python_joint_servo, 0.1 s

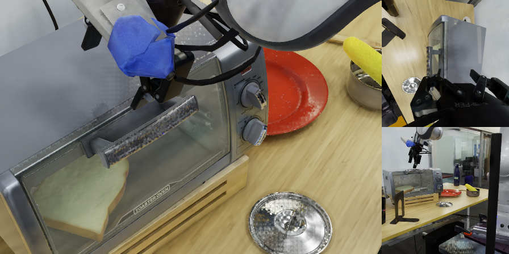R joints 14 -5 0 -126 -2 147 115, 603 148 275, 40 9 -91, 90 -21 37, 88. Camera 259 504 668, 40 -60 -69, -83 -56 0
arm.servo_j([0.245, -0.083, -0.003, -2.202, -0.026, 2.565, 2.010])
arm.gripper.move(0.088)

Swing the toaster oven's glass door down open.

arm.servo_j([0.246, -0.060, -0.004, -2.214, -0.024, 2.601, 2.003])
